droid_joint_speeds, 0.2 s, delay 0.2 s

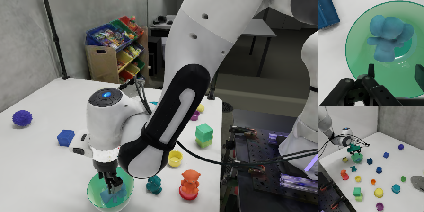R joints 37 44 -14 -110 10 161 -36, 606 225 108, 17 -5 -98, -80 58 -16, 58. Camera 349 561 659, 21 -81 -55, -97 -25 0

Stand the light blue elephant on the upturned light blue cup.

[0.00, 0.04, 0.00, 0.02, 0.02, 0.01, -0.02, 0.34]
